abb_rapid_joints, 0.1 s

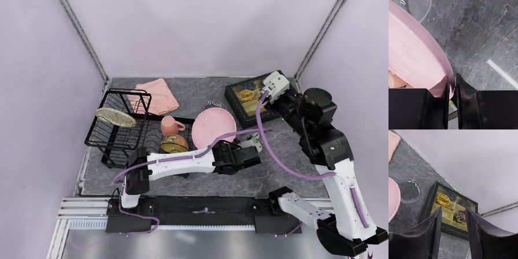R joints 21 55 84 -38 -3 -34, 274 -200 448, 89 42 -16, 44 -72 54, 34. L joints -78 112 101 -55 -40 -8, 188 -87 186, 69 -18 -70, -67 -52 -53, 7. Camera -161 11 969, 50 2 -87, 1 -100 -2
T_ROB_R: MoveAbsJ [21.5,55.0,83.8,-38.0,-2.9,-33.7], vmax, fine, tool0;
T_ROB_R: g_MoveTo 33.9;
T_ROB_L: MoveAbsJ [-78.3,111.6,100.6,-55.2,-40.1,-7.5], vmax, fine, tool0;
T_ROB_L: g_MoveTo 7.1;

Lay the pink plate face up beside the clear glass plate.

T_ROB_R: g_MoveTo 34.3;
T_ROB_L: MoveAbsJ [-79.1,117.3,105.6,-60.6,-37.0,-2.6], vmax, fine, tool0;
T_ROB_L: g_MoveTo 0.0;
